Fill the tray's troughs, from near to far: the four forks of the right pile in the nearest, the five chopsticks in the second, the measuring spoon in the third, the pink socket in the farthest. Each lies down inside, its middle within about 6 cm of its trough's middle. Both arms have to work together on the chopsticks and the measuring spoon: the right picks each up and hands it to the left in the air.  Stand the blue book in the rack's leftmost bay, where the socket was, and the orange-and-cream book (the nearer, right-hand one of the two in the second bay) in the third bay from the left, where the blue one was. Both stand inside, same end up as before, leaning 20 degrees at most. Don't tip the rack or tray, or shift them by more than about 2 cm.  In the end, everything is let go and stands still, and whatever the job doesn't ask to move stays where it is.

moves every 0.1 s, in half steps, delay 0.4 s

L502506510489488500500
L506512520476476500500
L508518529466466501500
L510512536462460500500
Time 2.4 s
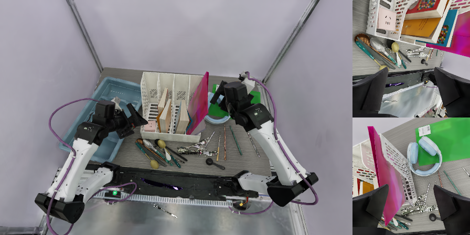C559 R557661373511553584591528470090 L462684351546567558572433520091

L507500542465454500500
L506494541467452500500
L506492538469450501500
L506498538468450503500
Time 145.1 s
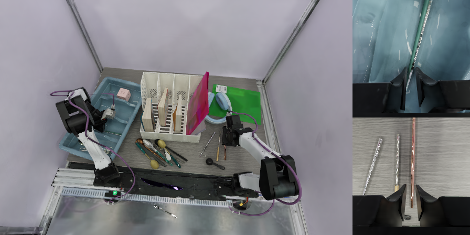C559 R574734352505591541599500489020 L401737372547585477504472404016

L499498504
L499498504
L499498504
L499498504
L499498504
R501506496 L499498504
R505514491 L499498504
R504520493 L500498503
R503522500 L499498504
R499512507 L499498504
R498512509 L500498503
R496514507 L502500504
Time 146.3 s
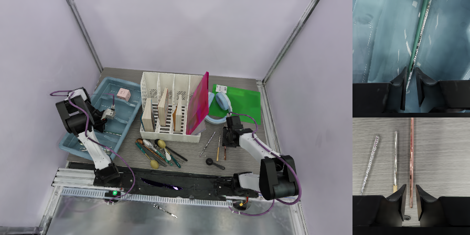C559 R575737350506592539599499488020 L401737372547585477504472404016

R497514506 L502500504
R496514504 L502500504
R495514506
R496512507
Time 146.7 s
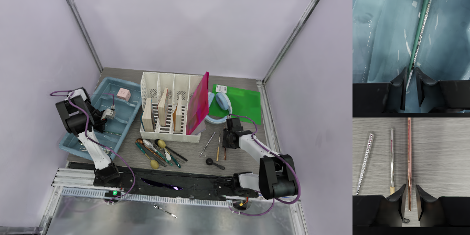C559 R575739351506591540599499488020 L401737372547585477504472404016

R496512504
R496510504
R496510504
R496510502
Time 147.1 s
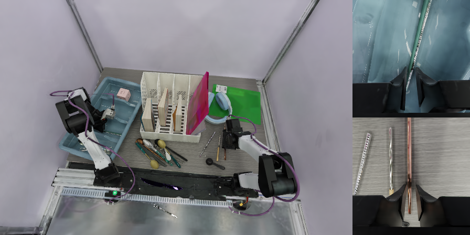C559 R575741351506591540599499488020 L401737372547585477504472404016

R497510500
R496510499
R496510499
R497510497
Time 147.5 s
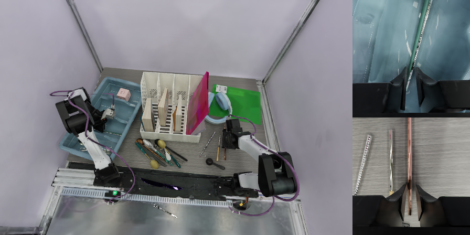C559 R575741351506591541599499488020 L401737372547585477504472404016

R497510497
R497510497
R497510497
R497510497
R497510497
R497510497
R497510497497498500480
R497510497497498500480
R496510496496498502487
R493510493496498504495
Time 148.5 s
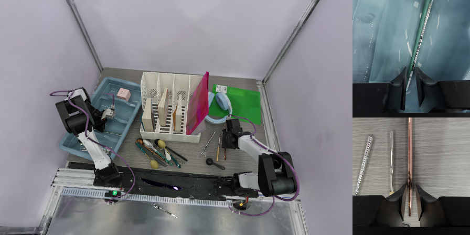C559 R575741352506591542599500488020 L401737372547585478504473404016

R491510495496498504495
R491510495496498504495
R493488493 L500468500504498501500
R493466493 L499438501510494501500
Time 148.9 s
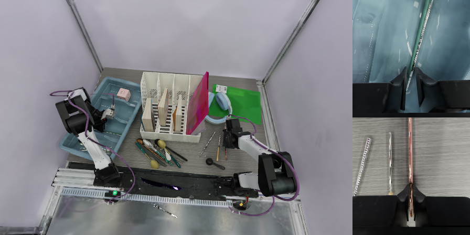C559 R576741352507590542599498488005 L401737372547585478504473404016

R488432481496494504495 L501398501521490503500
R482398470496492504495 L503366503530486503500
R470396453497484506495 L518368501533488500500
R459414432495478506495 L532388497530490497500
R454444406489472506495 L546414494524496495500
R464468418486478503495 L541448494514496494500
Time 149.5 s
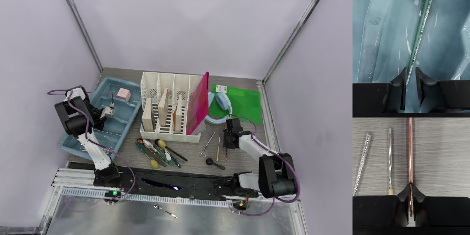C559 R576736350506591541599498488006 L402728374545588486506481402016

R466470419487480505495 L556466492511502491500
R464472418487480505495 L572476490511508491500
R457470408489476506495 L586478490514512491500
R466472425492482506495 L569482493514510494500
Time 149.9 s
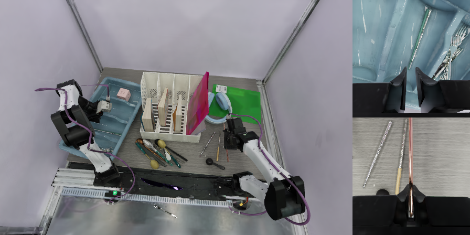C559 R571725342500590543600500500006 L404710375543590504509500400016

R466470425492484506495 L565482495517510494506
R464470424490484505495 L566488490517512491506
R456462415492480506495 L577490484517514491505
R466462436495486506495 L563492488514512491500
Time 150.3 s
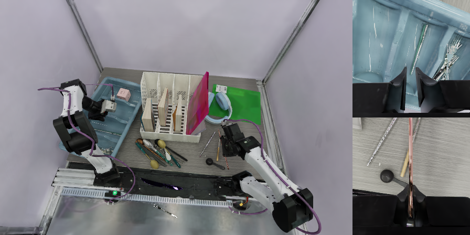C559 R565722331493591540599501514006 L415705374546589507503506400016

R463458446496490507495 L563488485517512491500
R454458452495490506495 L562490481517514488500
R439452449495482506495 L573492475518518487500
R452460461496488504495 L559492481515514490500
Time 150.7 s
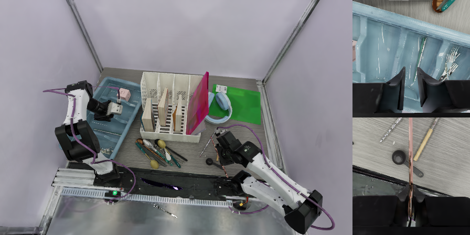C559 R558719320485593535595504530006 L425702371549587510495514401022

R450462478496492507495 L559490481515516490505
R442460490498490509495 L559492478515516490505
R422452493496482510495 L568492470517520488500
R430456493498482511495 L556494478514516488500
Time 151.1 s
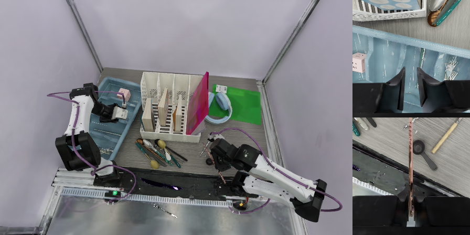C559 R549715312478593530591508542006 L434699367553584513488523403022

R424458503496482516495 L551490477514514488500
R420460510495480517495 L553492475514516488500
R403448516495474520495 L564494466514520488500
R414454513496476519495 L554494474512516490500
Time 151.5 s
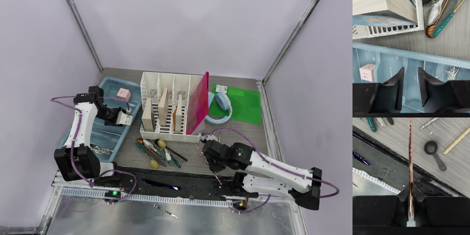C559 R542711312477594526588508547006 L443696362557581515479532408026

R416458517496476519495 L553490472512514490500
R417456522495476520495 L551492471511514488500
R406450531495474520495 L558490464514518488500
R420456524496476519495 L547494473510516490500
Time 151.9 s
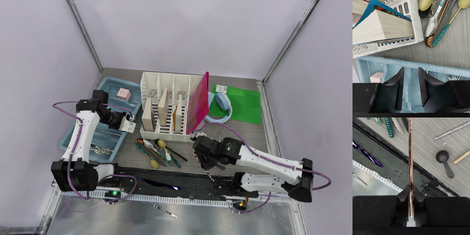C559 R531709314472594521583513554006 L451693356561578515471540413026

R420456521496474519495 L543492471511516488506
R419454520496474519495 L541496467508516488506
R405448526495472520495 L548498457509520487505
R420458521495476517495 L540496466508516488500
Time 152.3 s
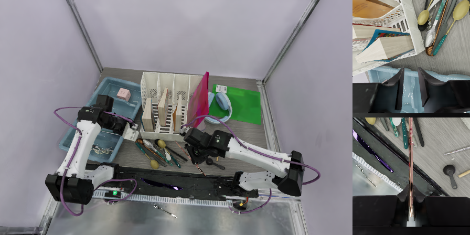C559 R520706318466593516578518560006 L458689349565574515464548420026

R423458519495476517495 L533496470508514488500
R427456517495476517495 L527500476505512488500
R423452519495476517495 L527504473504514490500
R431458515494476516495 L527504473504514490500
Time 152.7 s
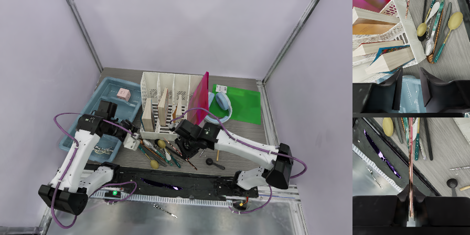C559 R509703323461591511571522567006 L463687342570570512458554428032

R456468503495482512495 L519504488502508491500
R466470498495484512495 L516508501500504494500
R470468497495486509495 L512510511
R467466500495486512495 L512510514
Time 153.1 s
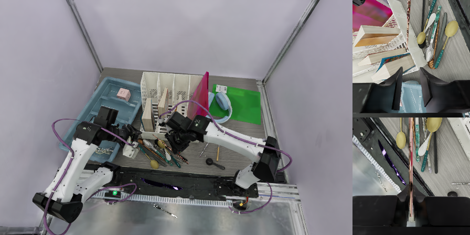C559 R499699327455589506564527572006 L466686336573567510455559433032

R469468501495488509495 L512510514
R476474497493488507495 L510510512
R476472497495488509495 L509510511
R476472497495488509495 L506504508
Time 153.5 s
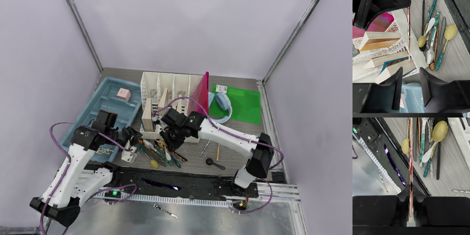C559 R494698329453588503559529575006 L466685334574566510455561435032

R479472497496490507495 L504500504
R480472495496490507495
R486474492495492506495
R491476489495494506495
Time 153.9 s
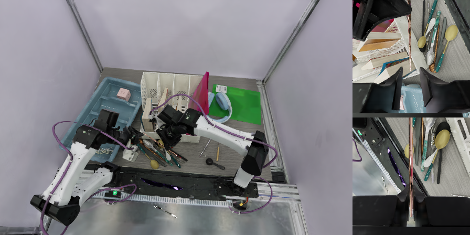C559 R491697330452588501556530577005 L467686336575566509455560434032

R495478487495494506495
R497478489495494506495
R495478490496494504495
R495478490496496504495
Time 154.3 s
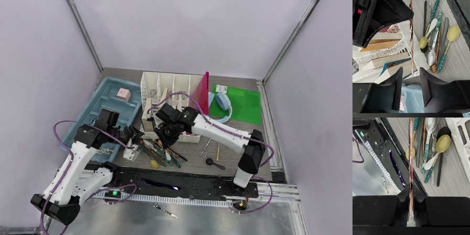C559 R489697331451587500555531578005 L468686336575565510456561434032

R495484493
R500496494
R501502496
hold
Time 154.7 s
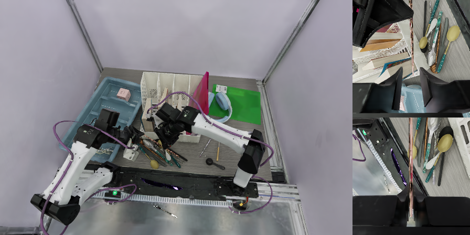C559 R489694330450586498553533578005 L468686336575565510456561434032

hold
hold
L517516502
L531530504
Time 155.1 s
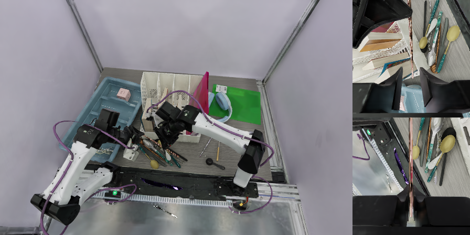C559 R489694329449586496552534578005 L468686336575565510456561434032

L539536508
L525522523504492501500
L520510535510486498500
L520504535511486500500
L518510530511488500500
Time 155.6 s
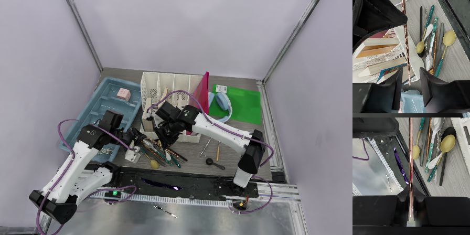C559 R489694329449586496552534578005 L472691333575566502451557434032

L518506528510490501500
L514506532511490500500
L511502529510490501500
L511504526508492500500
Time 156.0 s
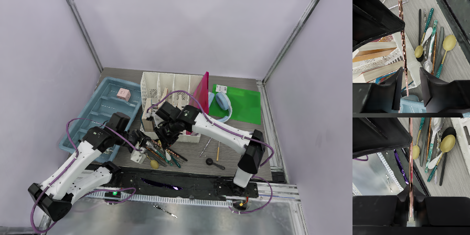C559 R489694329449586496552534578005 L476694333575566503452557433032

L512504525508492500500
L512506525508492500500
L508502524508492500500
L504496525510492501500
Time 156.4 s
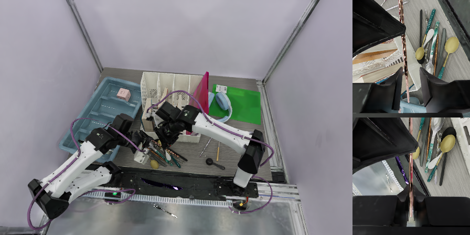C559 R489694329449586496552534578005 L478696334575566504453558433032

L501494525510492501468
L501494523510494501468
L501494520508494500478
R502498504 L493502513504494504500
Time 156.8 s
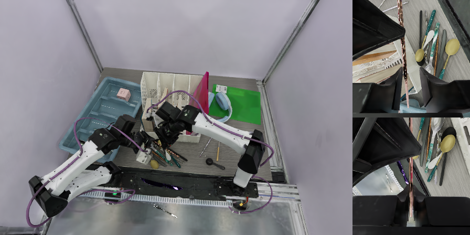C559 R489694329449586496552534578005 L479697335575566504454557432032

R502498504 L495502512504494504500
R502498504 L495502512504496504500
R503498503 L495502509
L495502506
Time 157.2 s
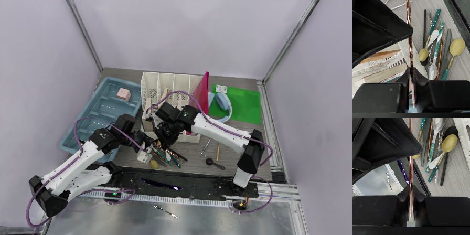C559 R488694329449586495552535578006 L480696336576564507455560434005

L496502504
R503498500
R504498498
R504498498
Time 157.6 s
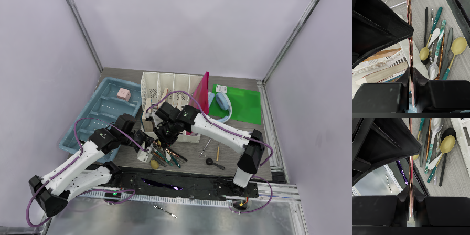C559 R488694329449586497552534578006 L480696337576565508456560434005

R504498498
R504498498
R503498497
R503498497
R503498497
R503498497
R503498497
R503498497500500500515
R503498497500500500515
R503498497500500500513
L507494498
L511488497500504492496
L513486498501504490496
L513486498501504490496
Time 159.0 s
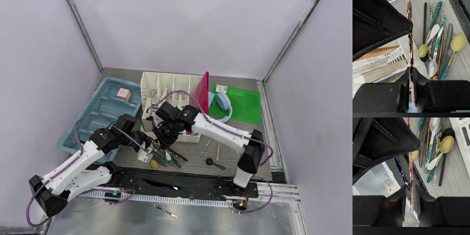C559 R489694330449586497553533578020 L478698338572568510454558433005

L513486498500504492496
L510488498501502493496
R521484495501504499500 L485488519500492503496
R542466490501508496500 L459486541499484513496
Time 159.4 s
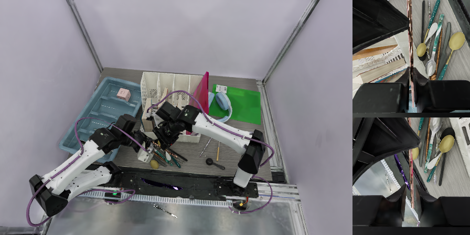C559 R489694329449586497553533578020 L478698338572568509454558433005

R546462488501508496500 L455488543499482516496
R563474485504516493500 L442482542498482520496
R576496480505526488500 L435488532495484526496
R588516475505534483500 L418488533493480529496
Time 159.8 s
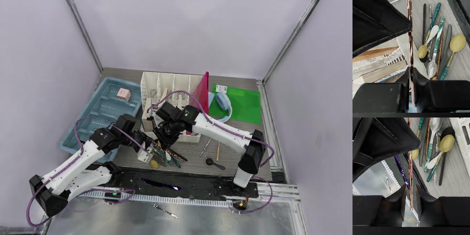C559 R490693329450586497553534578020 L477697339573568511456559432005

R591522475508538483500 L409486528490480529496
R586524481512538484500 L403490516486480530496
R586528481512538484500 L398492507480482530496
R556524492509530487500 L425496496483488525496
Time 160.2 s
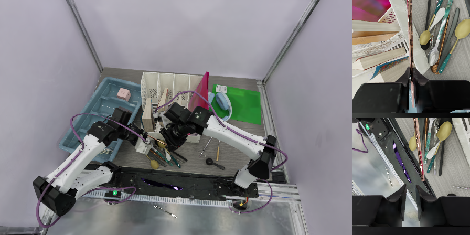C559 R501690324452588502560531574020 L469695347566573517459554426005

R555530499511530488500 L425500496480488525496
R558540502512532490500 L421502495478488523496
R574552500512536490500 L405498502475482524496
R553532505514528494500 L425498499480486519496
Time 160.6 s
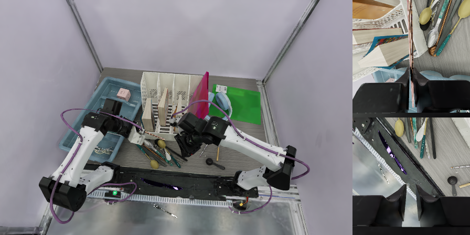C559 R515692319458590512572525565020 L457692353557580521464547419005

R546526515515530498500 L432502497478488518496
R548532522515532498500 L431504498477486516496
R566552520514538494500 L413502509472478518496
R575550525514540494500 L410506518471476517496
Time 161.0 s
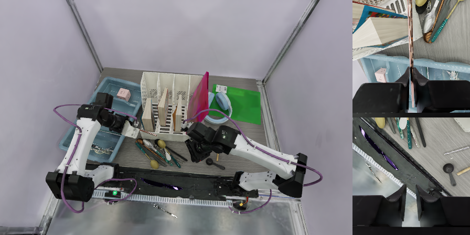C559 R526698317464591520581520555020 L446692356550585519470538413005

R575544537517544497500 L413510518471476514496
R575544542515544495500 L419512517471476511496
R575546545515544495500 L420516519471476508496
R575544548513542495500 L424518520471474508496
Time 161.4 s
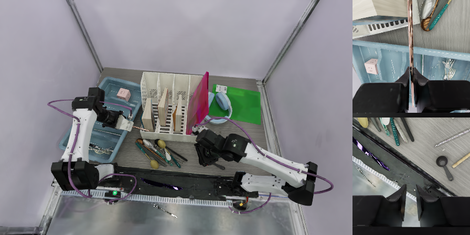C559 R536704316468590528587517546020 L436693360545588517478529407005

R576542551513540495500 L426520521470474505496
R551528542510528495500 L446514505476482505496
R550530541508522494500 L441518502476478505496
R553532540508520494500 L435526500476476502496
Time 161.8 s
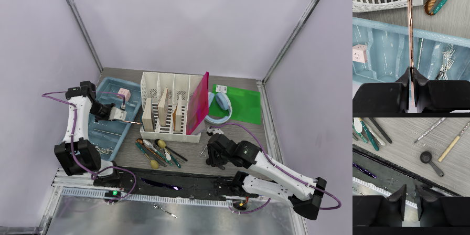C559 R548711320475589539595515526020 L425695367541590513490519402005

R565544544507526493500 L420532507473470502496
R558544549505526491500 L417548505469472498496
R542538555502522491500 L422556499466476498496
R531536561500520489500 L426558494467480497496
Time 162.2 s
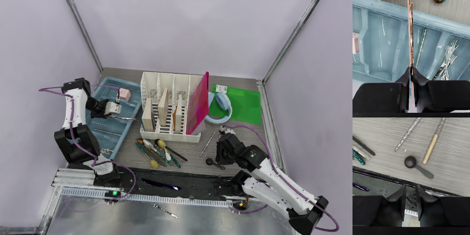C559 R558716325482587546598515509020 L417699372540591511499513401005

R518526552500514492500 L446538491475486501496
R501524564495512487500 L460546487473494500496
R487520578495514485500 L472556483470504497496
R482520593492518479500 L474570484466508493496
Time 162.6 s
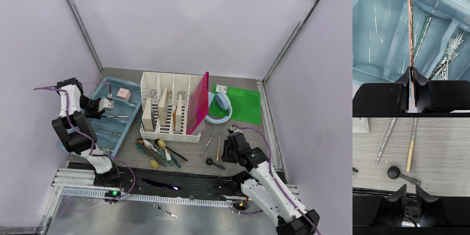C559 R567723331494588548599512491020 L405708375542590506513501401005

R483522586497518483500 L478578480464510494496
R486518574508514488500 L484568477470512497496
R495514555515512495500 L489550476476514500496
R496514545514508494500 L491536478480514501496
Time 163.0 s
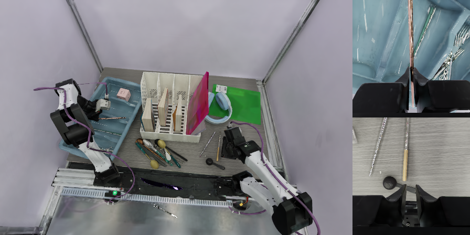C559 R566729336502592538599504485020 L401717376545589499515491401005

R501520531507508493500 L492532476480514501496
R504518520504506493500 L491530478482512502496
R505514513502504491500 L491526478482512505496
R506508511502504491500 L491522478483512506496
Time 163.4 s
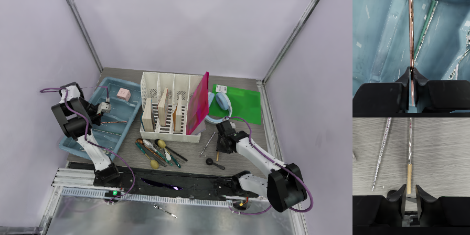C559 R564732343505592539598502481020 L400727376549587490511482402005

R507508510502504491500 L489524476483512506496
R509508508501504493500 L489526476483510506496
R509508508501504493500 L489528476483510506496
R507508507501502493500 L489528476483510506496
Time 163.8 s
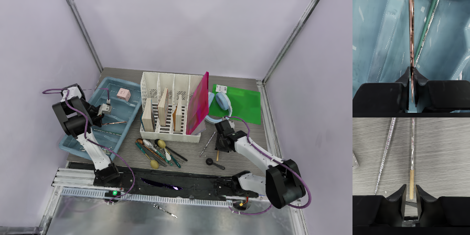C559 R564733345506592540598502480020 L400731376550585487509480402005

R506506503 L489524476485510508514
R503502503 L489518476485510508512
L492514476485508508511
L499508469483508503500
